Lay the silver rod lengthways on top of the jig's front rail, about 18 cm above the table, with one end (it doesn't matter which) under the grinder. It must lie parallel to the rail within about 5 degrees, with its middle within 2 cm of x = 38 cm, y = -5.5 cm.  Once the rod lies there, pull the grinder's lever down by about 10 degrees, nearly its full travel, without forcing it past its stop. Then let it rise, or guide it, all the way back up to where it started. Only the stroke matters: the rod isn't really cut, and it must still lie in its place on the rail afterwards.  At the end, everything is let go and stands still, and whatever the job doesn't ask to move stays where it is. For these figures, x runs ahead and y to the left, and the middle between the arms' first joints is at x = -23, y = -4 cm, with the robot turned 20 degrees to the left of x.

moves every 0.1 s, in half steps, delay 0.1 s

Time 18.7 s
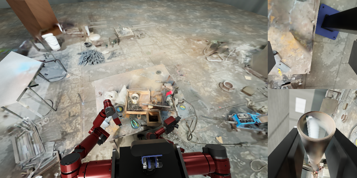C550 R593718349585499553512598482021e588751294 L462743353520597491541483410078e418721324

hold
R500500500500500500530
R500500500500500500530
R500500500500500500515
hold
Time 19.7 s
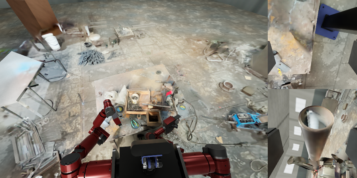C550 R591718349585499553513598482072e585750293 L462743353520597491541483410078e418721324

R421498496
R431498498
R446498497
R473498497
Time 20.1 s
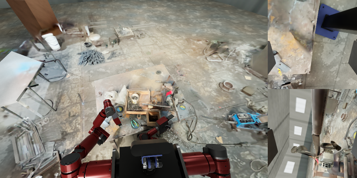C550 R577718349585499553513598482078e576744292 L462743353520597491541483410078e418721324

R492498500
hold
hold
hold
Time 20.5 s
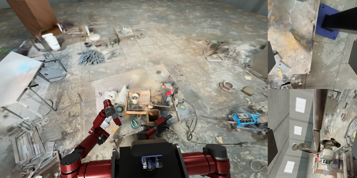C550 R575718348585499553513598482078e573743292 L462743353520597491541483410078e418721324

hold
hold
hold
hold
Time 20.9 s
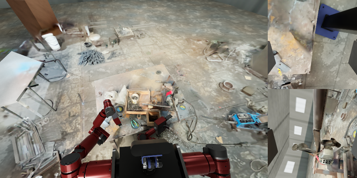C550 R575718348585499553513598482078e573743292 L462743353520597491541483410078e418721324

hold
hold
hold
hold
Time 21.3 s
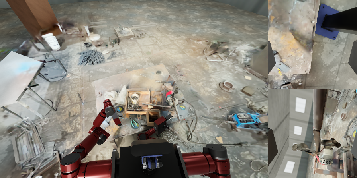C550 R575718348585499553513598482078e573743292 L462743353520597491541483410078e418721324

hold
hold
hold
hold
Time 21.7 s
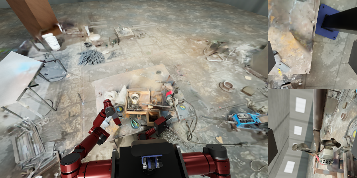C550 R575718348585499553513598482078e573743292 L462743353520597491541483410078e418721324

done
